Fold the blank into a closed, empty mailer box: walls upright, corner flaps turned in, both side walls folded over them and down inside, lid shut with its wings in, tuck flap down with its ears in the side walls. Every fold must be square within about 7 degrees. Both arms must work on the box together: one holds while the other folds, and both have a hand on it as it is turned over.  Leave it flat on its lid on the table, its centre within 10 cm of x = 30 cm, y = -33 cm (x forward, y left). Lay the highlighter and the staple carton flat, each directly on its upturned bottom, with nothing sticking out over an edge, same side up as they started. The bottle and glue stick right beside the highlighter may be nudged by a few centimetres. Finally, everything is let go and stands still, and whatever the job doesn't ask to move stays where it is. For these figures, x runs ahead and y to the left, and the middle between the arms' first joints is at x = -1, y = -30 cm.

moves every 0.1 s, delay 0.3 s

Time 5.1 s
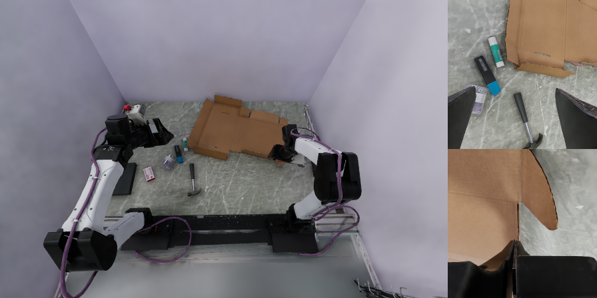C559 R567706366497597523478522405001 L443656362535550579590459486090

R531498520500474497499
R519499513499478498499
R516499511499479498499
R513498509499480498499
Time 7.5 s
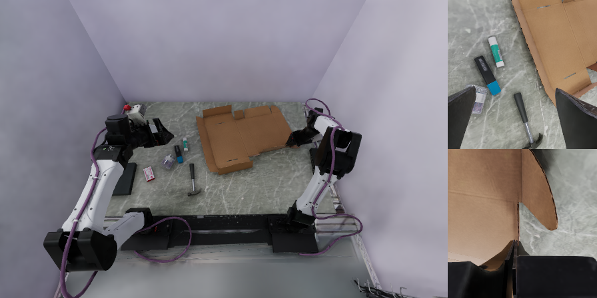C559 R591706384487597520526522406001 L443656362535550579590459486090

hold
hold
hold
hold
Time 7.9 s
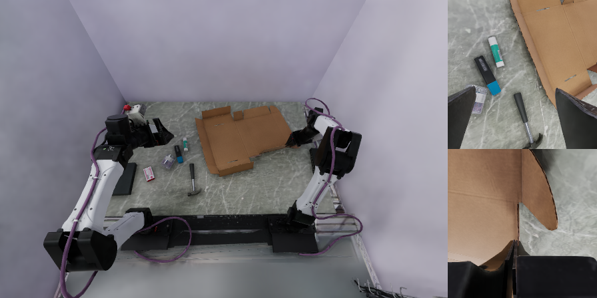C559 R591706383487597519528522407001 L443656362535550579590459486090

R500500501500501499540
R500500501500501499540
R500500501500501499540
R500499502501501500540
R488497499501501500540
R477496496501501501535
R466494492501501501513
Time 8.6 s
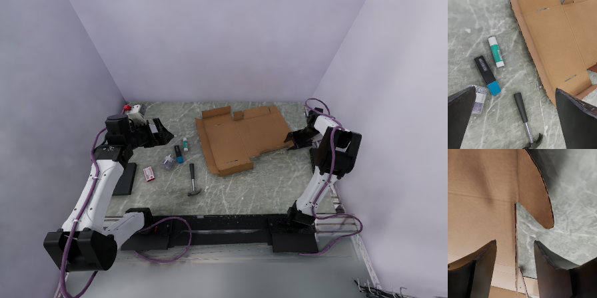C559 R591706383488598518528521406048 L443656362535550579590459486090

R459491490502501501506
R458486492504502499500
R459485494506503497500
R458488494507503496500
